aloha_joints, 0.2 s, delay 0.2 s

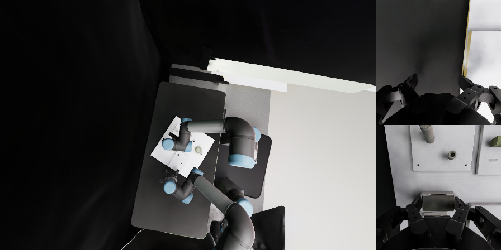R joints -177 -64 108 -135 -91 -244, 569 -87 35, 3 -1 -100, -92 38 -3, 64. L joints -204 -71 121 -139 -90 -2, 503 170 19, -1 0 -100, -37 -93 0, 85. Camera 434 -82 1293, 2 -14 -99, -99 -16 0
[-3.565, -1.240, 2.104, -2.430, -1.571, -0.038, 1.00, -3.087, -1.124, 1.878, -2.356, -1.586, -4.266, 0.76]

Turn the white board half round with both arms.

[-3.616, -1.348, 2.263, -2.483, -1.569, -0.317, 1.00, -3.045, -1.107, 1.859, -2.351, -1.580, -4.459, 0.28]
